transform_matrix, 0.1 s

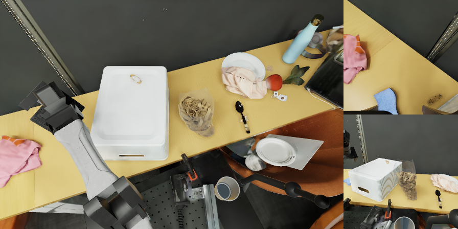R 511 326 183, 49 56 -67, 78 -62 6, 74. Camera 150 0 827, 45 -7 -89, -15 -99 0
matrix: 0.377 0.784 0.494 0.511 0.554 -0.618 0.558 0.326 0.742 0.063 -0.667 0.183; gripper: 0.074

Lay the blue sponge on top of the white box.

matrix: 0.362 0.838 0.409 0.493 0.652 -0.541 0.531 0.356 0.666 0.074 -0.742 0.134
